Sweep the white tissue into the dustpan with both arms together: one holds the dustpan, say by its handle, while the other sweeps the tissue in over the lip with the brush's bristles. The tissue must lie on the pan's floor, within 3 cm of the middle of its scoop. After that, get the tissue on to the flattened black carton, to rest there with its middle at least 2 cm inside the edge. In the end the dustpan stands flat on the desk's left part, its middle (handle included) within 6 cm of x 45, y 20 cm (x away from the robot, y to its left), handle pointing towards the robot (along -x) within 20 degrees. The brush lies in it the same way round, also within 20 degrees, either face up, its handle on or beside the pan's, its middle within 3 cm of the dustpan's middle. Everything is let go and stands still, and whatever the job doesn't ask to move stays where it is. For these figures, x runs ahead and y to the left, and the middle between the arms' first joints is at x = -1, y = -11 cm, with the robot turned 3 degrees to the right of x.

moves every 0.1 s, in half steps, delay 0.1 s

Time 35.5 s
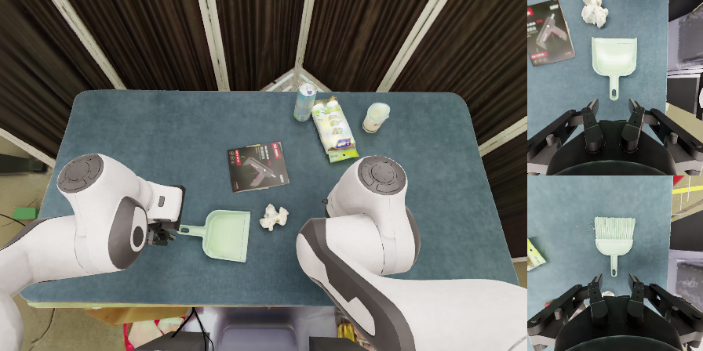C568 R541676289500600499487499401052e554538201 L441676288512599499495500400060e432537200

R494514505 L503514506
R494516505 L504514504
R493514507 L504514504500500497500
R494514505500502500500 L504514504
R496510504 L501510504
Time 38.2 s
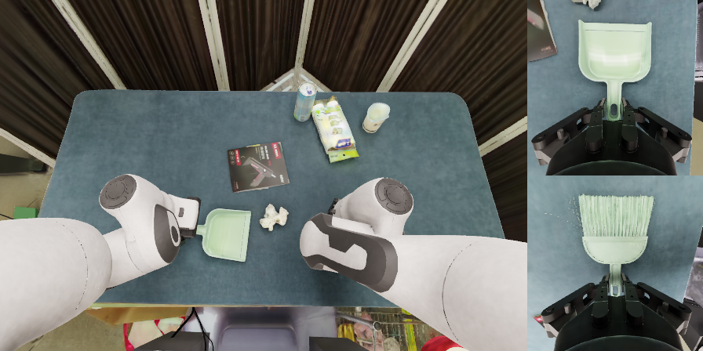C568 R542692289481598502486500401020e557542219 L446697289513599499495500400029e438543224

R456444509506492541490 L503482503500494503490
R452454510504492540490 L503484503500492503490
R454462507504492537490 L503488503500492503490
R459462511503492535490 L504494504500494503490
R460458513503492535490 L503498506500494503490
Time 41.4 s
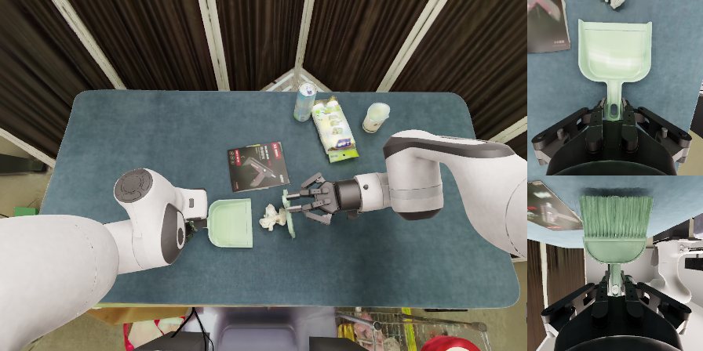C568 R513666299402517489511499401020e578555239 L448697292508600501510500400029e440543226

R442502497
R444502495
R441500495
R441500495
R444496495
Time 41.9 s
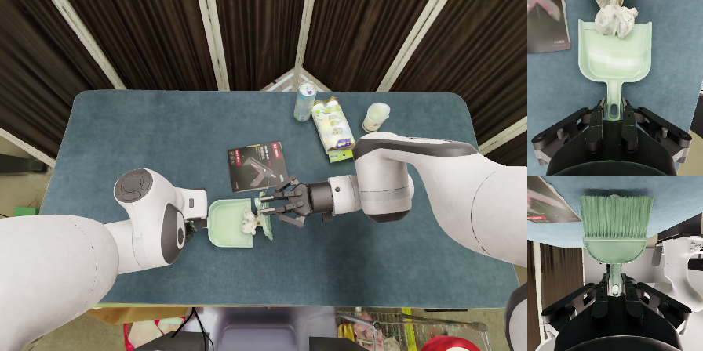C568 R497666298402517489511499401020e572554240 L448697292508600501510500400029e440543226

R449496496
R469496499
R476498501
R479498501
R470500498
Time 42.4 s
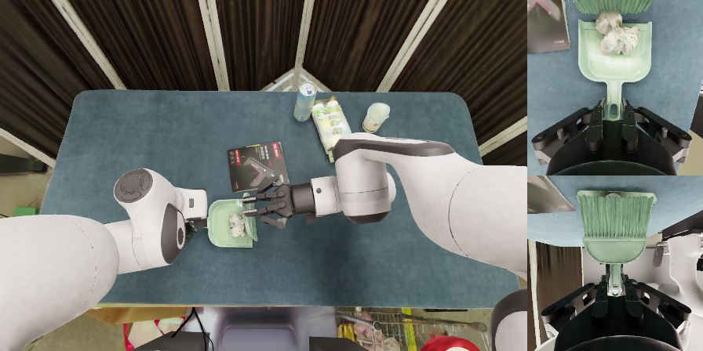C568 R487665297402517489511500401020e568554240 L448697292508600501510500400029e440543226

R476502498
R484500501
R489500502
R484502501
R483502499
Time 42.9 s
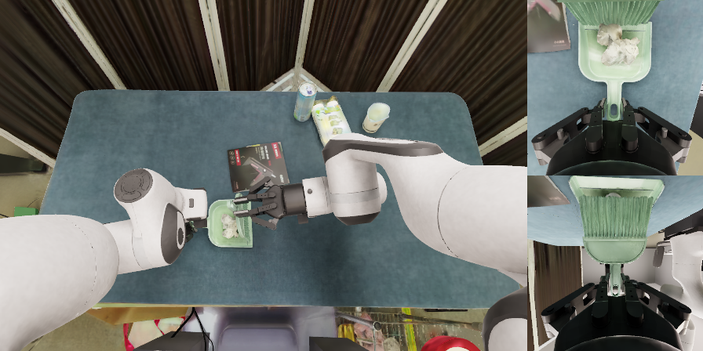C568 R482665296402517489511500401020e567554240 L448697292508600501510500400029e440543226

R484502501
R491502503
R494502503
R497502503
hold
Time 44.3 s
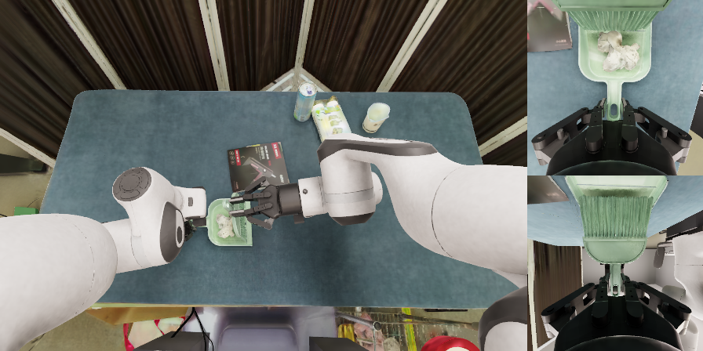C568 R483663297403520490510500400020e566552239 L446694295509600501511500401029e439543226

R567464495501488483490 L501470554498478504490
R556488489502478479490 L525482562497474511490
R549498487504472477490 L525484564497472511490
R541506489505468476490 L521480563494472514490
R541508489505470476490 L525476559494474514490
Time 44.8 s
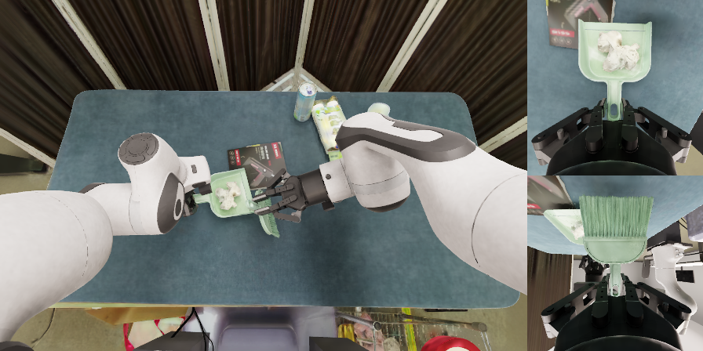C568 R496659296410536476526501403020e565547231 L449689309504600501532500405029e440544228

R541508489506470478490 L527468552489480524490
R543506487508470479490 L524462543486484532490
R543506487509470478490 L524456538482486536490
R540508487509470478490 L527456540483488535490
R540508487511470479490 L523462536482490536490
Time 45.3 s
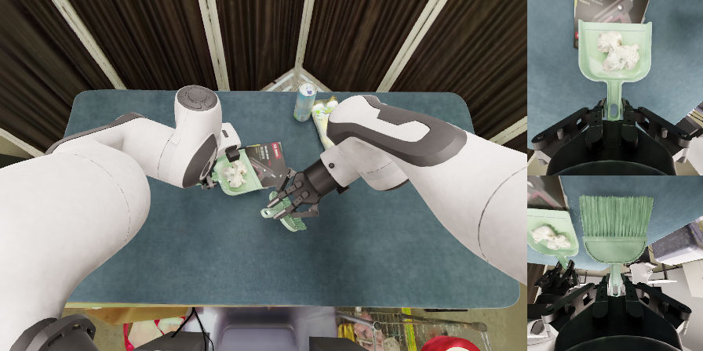C568 R506662293428556458551501414020e564547230 L456680320481598489547499412029e447548233

R544508489512470481490 L524460538482492536490
R547506489515472481490 L512462522482494531490
R543506487515472481490 L496464507486498526490
R540506487516470482490 L460478483495498513490
R541510489516470482490 L443490471
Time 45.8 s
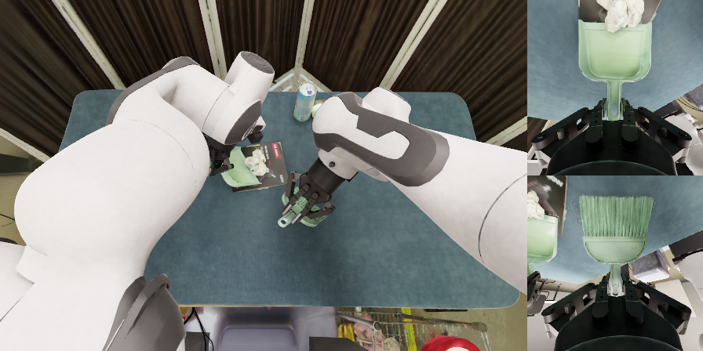C568 R516663291452572450573501431020e561545227 L460671325458587474551499414029e455555241

R546510490518472484490 L431500458503496494490
R544510489519472485490 L435502460504492493490
R543510487520472486490 L445508461509484492490
R543510487522472485490 L446512460512476489490
R544508489522472488490 L446518454513472488490
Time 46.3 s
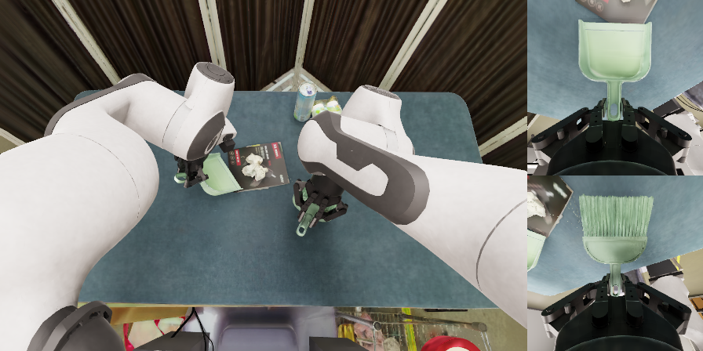C568 R526666289475585454588501453020e558543221 L444672316466590474559499420029e448548234

R543508487523470489490 L446518454512468486490
R540508490520474492490 L453518456513468488490
R537508490520476492490 L457520458516466488490
R504504496511484495490 L462522456517466489490
R476504501504494496490 L463522455516468491490
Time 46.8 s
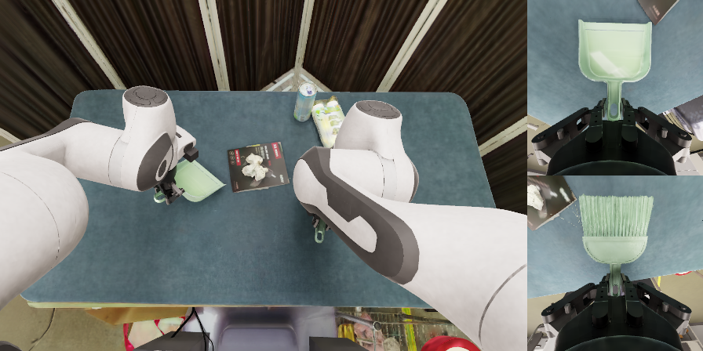C568 R534668287491594467597501476020e554540212 L432677305484596478581500441029e438543225

R452502504501496499490 L467522462516468491490
R453504508501494499490 L473522465517466492490
R454504507503494497490 L474524467519466494490
R452504507503494497490 L477524467519468494490
R452502507504496499490 L480524472519468494490
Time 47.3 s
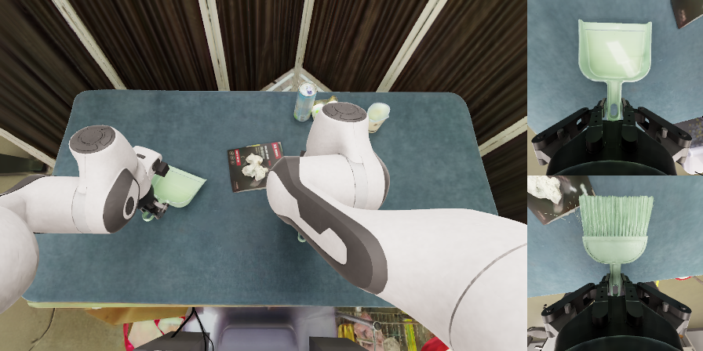C568 R522669288494595469598501482020e553540213 L424683296496599489595500469029e432540218

R453504506501496499490 L480524475519468496490
R453504508501494499490 L481532482520468498490
R452504510503494497490 L482538487520470498490
R453504508503494497490 L479544495516478499490
R453502506503494497490 L479544504511486500490
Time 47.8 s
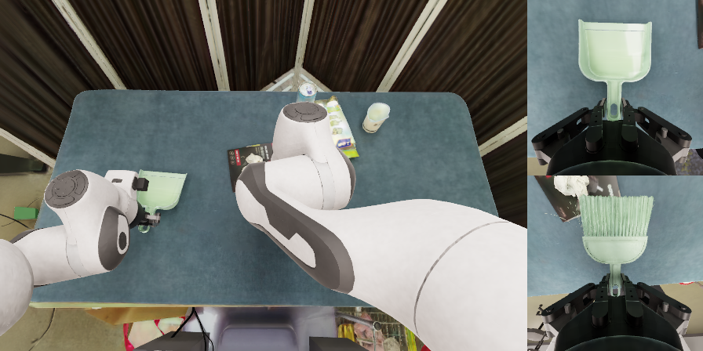C568 R508669290496596471599501487020e551542218 L418691291500600506600500497029e431540217

R453504508503496497490 L491530508506492500490
R454504510504496499490 L500520503
R453504508504494499490 L501506501500500500532
R452504507503494497490 L499504501500500500532
R453504508503494497490 L499478499500500500532
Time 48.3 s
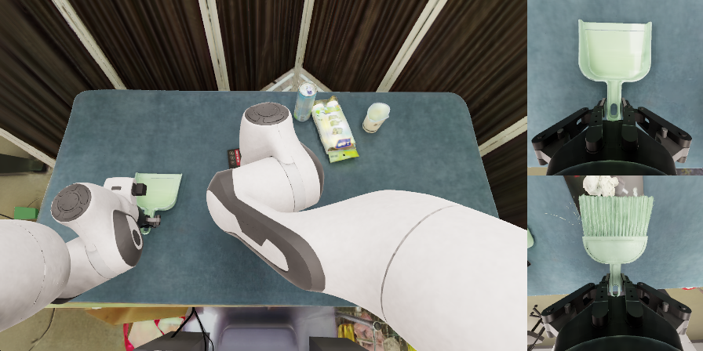C568 R495670291497596474600501493020e549544223 L416697291500600509600500502033e433543224

R453504508501494499490 L502450496500500500523
R462502509 L491428487501500499514
R466502507501496499490 L477428481503500500505
R473502506 L469438485504500502500
R472502505503496497490 L466444488506500500500
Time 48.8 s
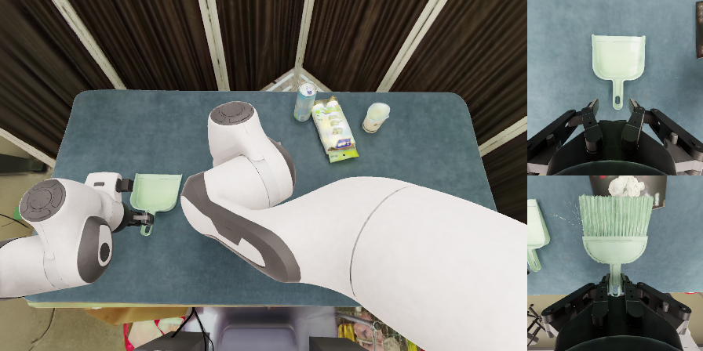C568 R483671293498597475600501498020e547547228 L413683290500599511600500502060e426539207

R473502506 L464452488507500499500
R477502505503498497490 L461462485506500500500
R484502507 L471472486504502502500
R494502505 L488484493
R494500503501498499490 L489488494503500500500
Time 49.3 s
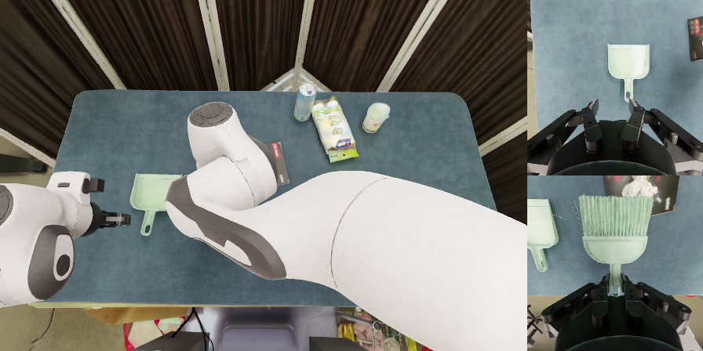C568 R476671294499597477600501500020e545548231 L404672288500599517600500501060e421538191

R494500503 L488488493
R491500503 L485482492503500500500
R496502504 L488486493
R498502504 L492490494503500500500
R497500503 L492492494
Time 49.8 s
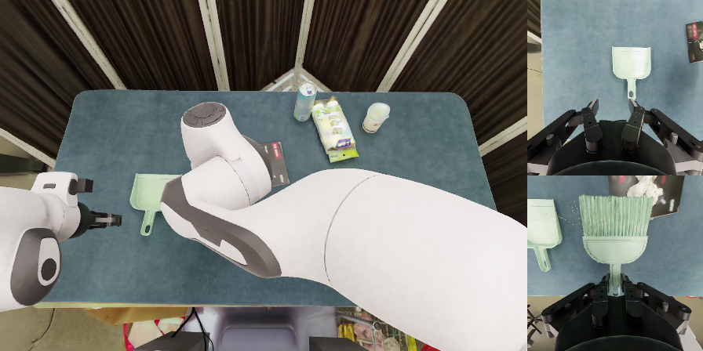C568 R474672294499597477600501501020e544549232 L400669287499598519600500502060e421539185

R497500503501498499490 L490490495
R499500501 L492490494503502500500
R500500503 L493494496
L499498496
hold
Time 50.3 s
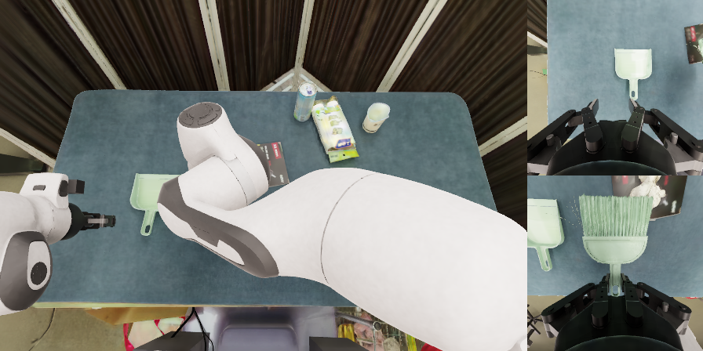C568 R472672294500597477600501502020e544550233 L398667287499598521600500501060e421539183

R504500502
R504500502
R504500502
hold
hold
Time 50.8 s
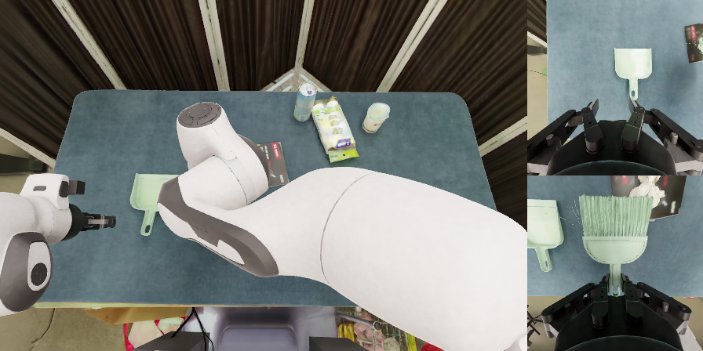C568 R473672295500597478600500502020e544550233 L399667286499598521600500501060e421539182

hold
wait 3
R475502499 L480488497
R446504498497500500490 L463476493
R425506499 L445464488501500499500
R429506503 L447464487
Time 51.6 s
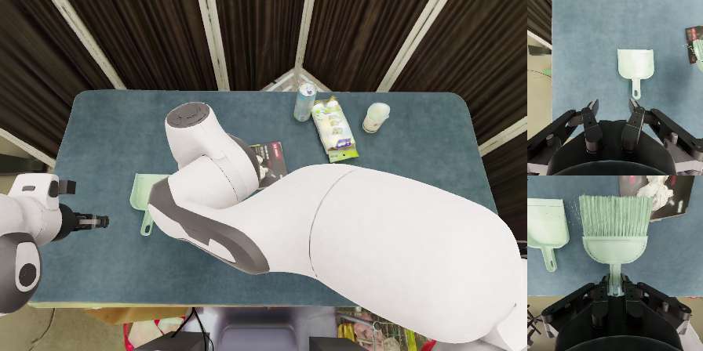C568 R464672294500597476600500502020e541553237 L392663285500598522600500502060e420540178

R436506505497500500490 L448466488503500500500
R435506501 L449466490
R431506502 L448464488
R432506503499500499490 L447464487500502500500
R433504502 L447464490503500500500
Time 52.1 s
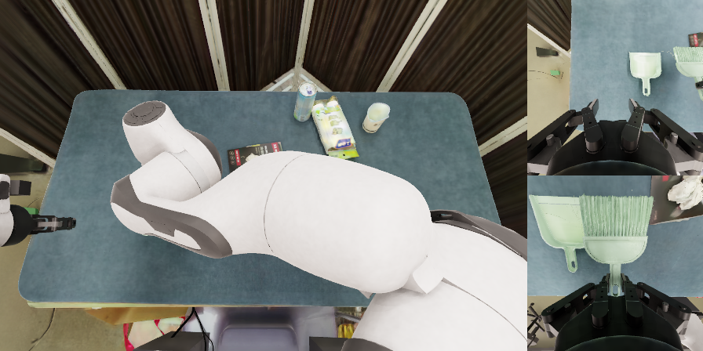C568 R448674294500597475600501502020e534560243 L381655283499597523600500502060e420542171

R432506503496500498490 L448466488
R432506503 L455470490503502500500
R431506505 L461472493
R429504503497502500490 L479484495
R431504502 L494496497
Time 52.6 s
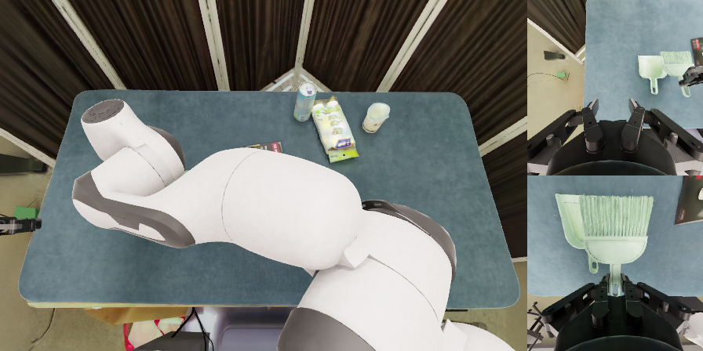C568 R431675294500596473600500502020e524571248 L369647281499597526600501502060e420543167

R435510504 L504500502
R435516504499500499490
R449534501
R465550503
R487554504
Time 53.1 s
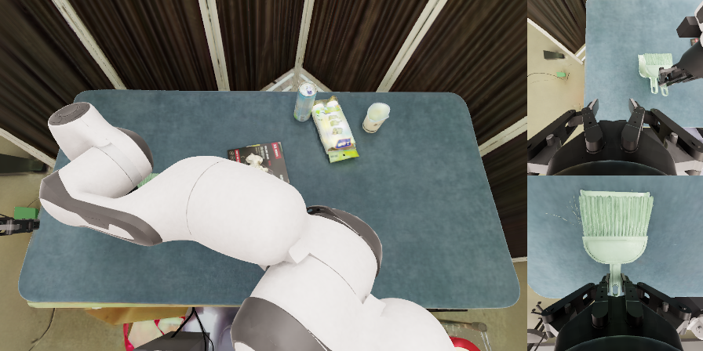C568 R416681294501596471600499501020e513584250 L369647280499597526600500501060e420543167

R494548503
R499528501
R497516500
R497508500500498503529
R497506500500498503529
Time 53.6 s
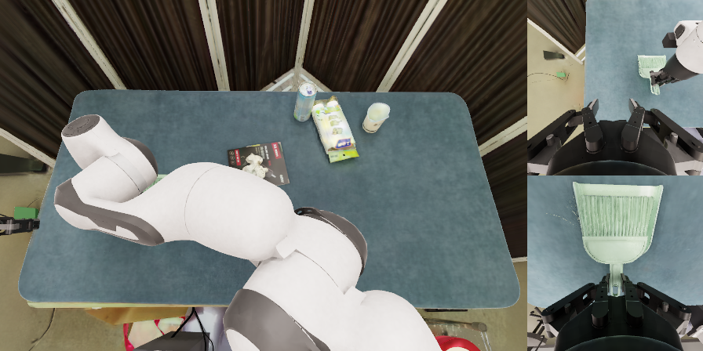C568 R415689295501596471600499501020e511589251 L369647281499597526600500501060e420543167

R499486499499500501529
R499462499500500500521
R506436497500500500512
R511426495
R516436493501500501500
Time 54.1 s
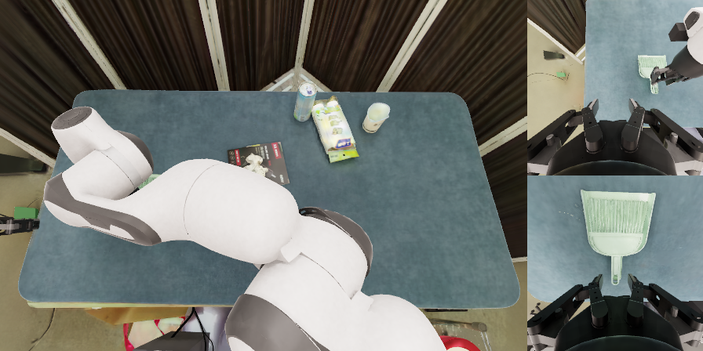C568 R415681295501596472600499501050e512586250 L369647281499597526600500501060e420543167

R526442492
R530448488504500502500
R531454490
R524464491504500502500
R513484493
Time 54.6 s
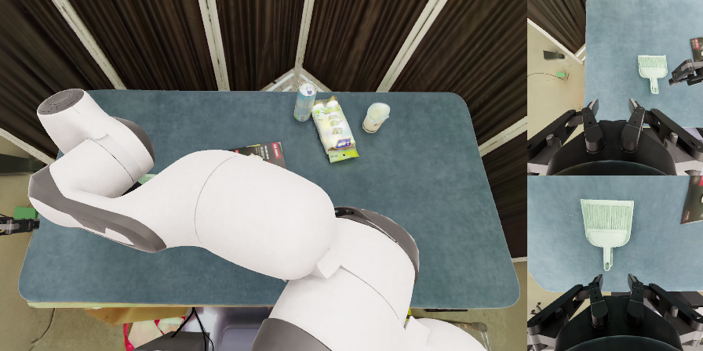C568 R422666294501597475600499501050e519573247 L369647281499597526600500501060e420543167

R509488495
R510486496
R513480496501500501500
R511480495
R507486493
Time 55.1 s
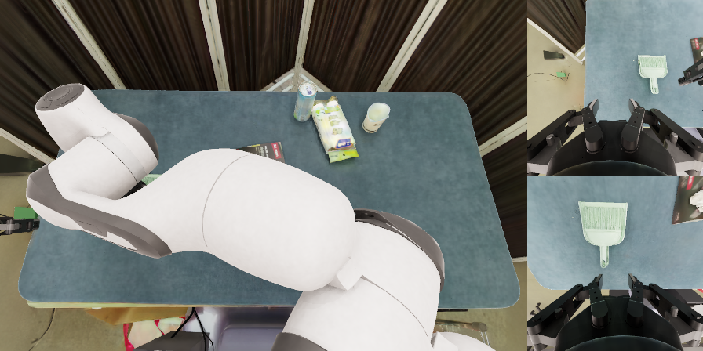C568 R425662294501597476600499501050e522569245 L369647281499597526600500501060e420543167

R506490495501500501500
R509490497
R509488495
R504490496
R503496497
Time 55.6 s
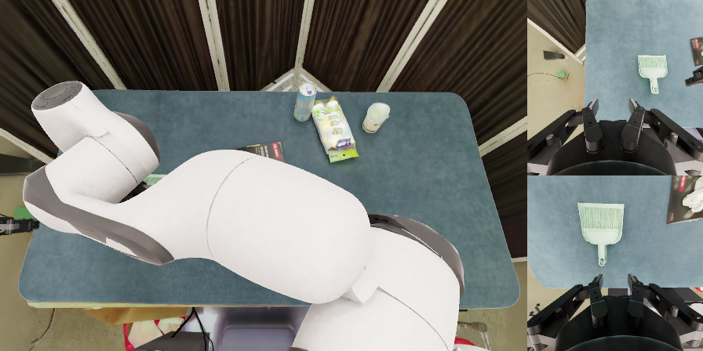C568 R427659293501597477600499501050e523566243 L369647281499597526600500501060e420543167

hold
R499500496
hold
hold
hold
hold
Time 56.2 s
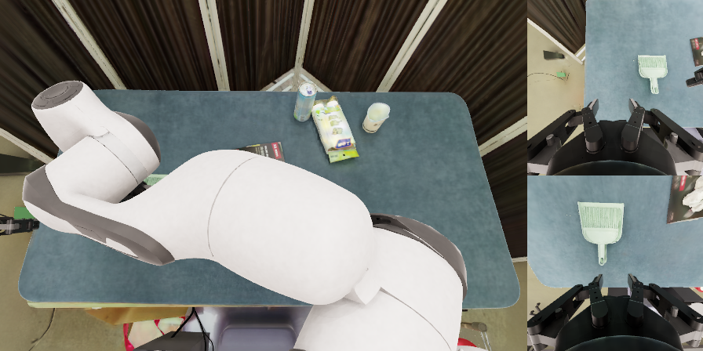C568 R427659293501597477600500501050e524565243 L369647281499597526600500501060e420543167

hold
hold
hold
hold
hold
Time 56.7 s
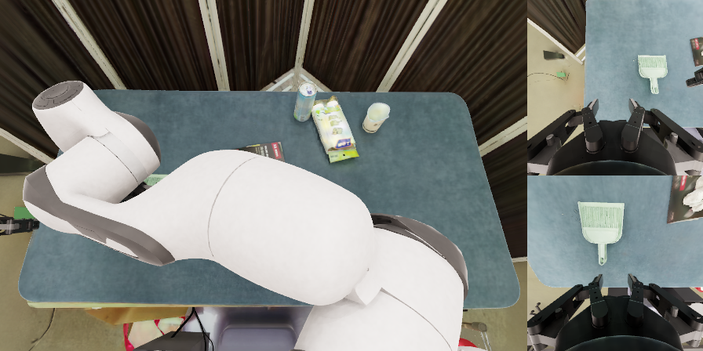C568 R427659293500597477600500501050e524565243 L369647281499597526600500501060e420543167

hold
hold
hold
hold
hold
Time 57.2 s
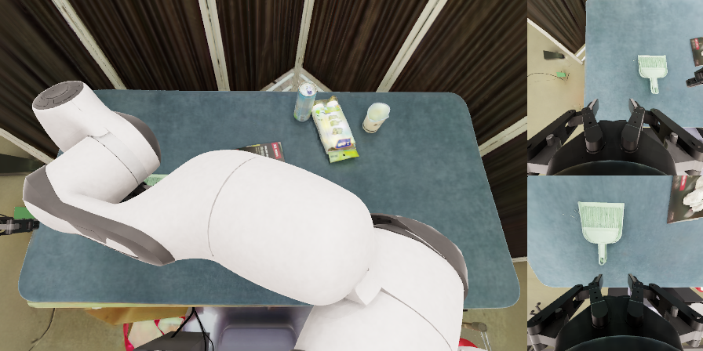C568 R427659293500597477600500501050e524565243 L369647281499597526600500501060e420543167

done
